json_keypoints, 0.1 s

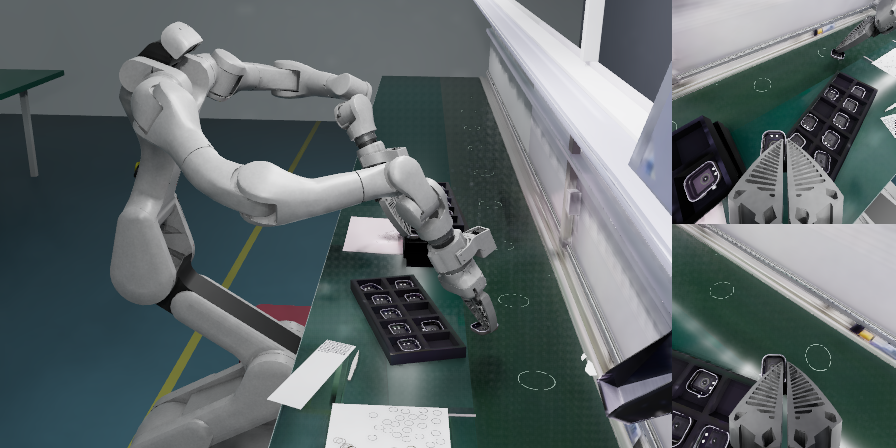R 709 -229 91, 46 19 -87, 58 -80 13, 3. L 519 161 152, 42 -28 -86, -55 -84 0, 2. Camera 542 -1766 870, -10 93 -34, 99 10 0
{"right": {"points": [654.6, -252.1, 195.2, 702.8, -219.7, 89.6, 716.1, -238.0, 92.4]}, "left": {"points": [468.5, 194.4, 255.1, 513.1, 151.9, 151.5, 525.4, 170.7, 151.5]}}

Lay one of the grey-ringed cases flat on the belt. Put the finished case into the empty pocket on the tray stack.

{"right": {"points": [655.8, -250.7, 190.1, 706.8, -222.5, 84.7, 717.4, -239.2, 87.2]}, "left": {"points": [481.9, 212.2, 264.8, 529.2, 172.6, 161.3, 539.4, 189.8, 161.3]}}
